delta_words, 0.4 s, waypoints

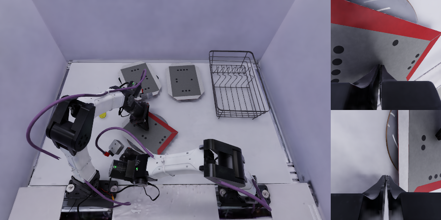R -104 808 257, -24 72 65, 58 -43 69, 0. L -79 813 404, 48 88 0, 85 -47 -22, 0. Camera 855, 1 85 52, 100 -1 0

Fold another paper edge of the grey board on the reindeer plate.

R right 3 down 13 away 7 tipaway 4 cw 2 L left 17 down 23 near 9 tipnear 1 cw 1 tipleft 6
